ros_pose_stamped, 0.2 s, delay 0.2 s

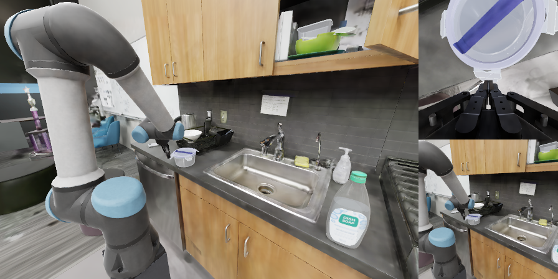R 350 369 202, 28 18 -94, -28 -92 -26, 1. Camera -72 -413 568, 67 68 -31, 70 -71 -3
pose: {position: {x: 0.3498, y: 0.3687, z: 0.2020}, orientation: {x: -0.973, y: 0.159, z: -0.124, w: 0.112}}
gripper: {position: 0.0010}

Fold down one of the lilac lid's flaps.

pose: {position: {x: 0.3660, y: 0.3623, z: 0.1828}, orientation: {x: -0.973, y: 0.159, z: -0.123, w: 0.110}}
gripper: {position: 0.0000}
